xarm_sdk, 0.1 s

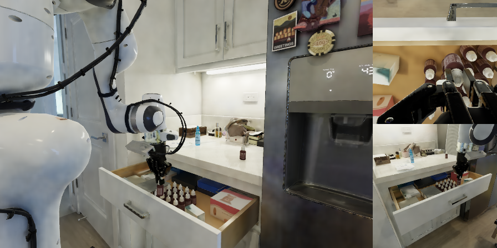R 485 4 -43, 8 -3 -100, 39 92 1, 19. Camera -183 -369 278, 93 36 -12, 36 -93 0
arm.set_servo_cartesian([485.2, 4.2, -42.8, 179.7, 5.0, 156.8])
arm.set_gripper_position(182)

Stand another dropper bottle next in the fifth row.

arm.set_servo_cartesian([493.8, 4.1, -93.3, 180.2, 5.6, 157.4])
arm.set_gripper_position(4)
